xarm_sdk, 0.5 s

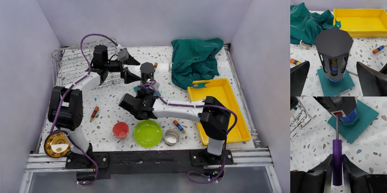R 276 37 133, 84 -8 -54, -31 -88 -35, 17. L 387 43 217, 7 -99 -11, -100 -7 1, 86. Camera -178 23 961, 49 -1 -87, -3 -100 0
right.set_servo_cartesian([276.4, 36.7, 133.3, -147.0, -50.2, -45.8])
right.set_gripper_position(168)
left.set_servo_cartesian([386.9, 43.1, 217.2, 176.2, -83.7, -82.2])
left.set_gripper_position(850)

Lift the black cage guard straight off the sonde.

right.set_servo_cartesian([282.2, 34.2, 131.4, -147.7, -50.6, -45.1])
right.set_gripper_position(0)
left.set_servo_cartesian([386.7, 43.1, 217.3, 175.8, -83.6, -81.7])
